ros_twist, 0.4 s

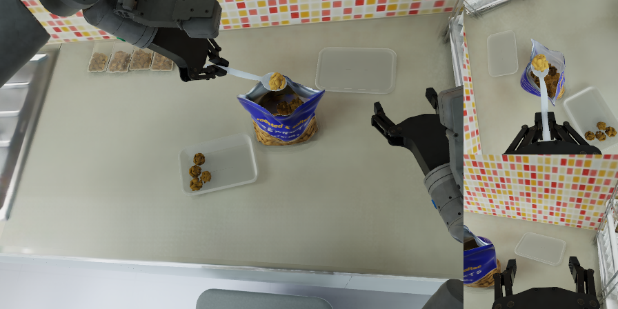R 469 -328 215, 93 25 -27, 26 -96 3, 72. L 522 -42 256, 7 -57 -82, -97 16 -20, 8. Camera 147 -205 778, 38 23 -90, 9 -97 -21

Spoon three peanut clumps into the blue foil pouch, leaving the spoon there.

right_twist: {linear: {x: 0.000, y: 0.000, z: 0.000}, angular: {x: 0.00, y: 0.00, z: 0.00}}
right_gripper: {position: 0.072}
left_twist: {linear: {x: -0.010, y: -0.030, z: -0.010}, angular: {x: 0.40, y: -0.41, z: -0.24}}
left_gripper: {position: 0.000}
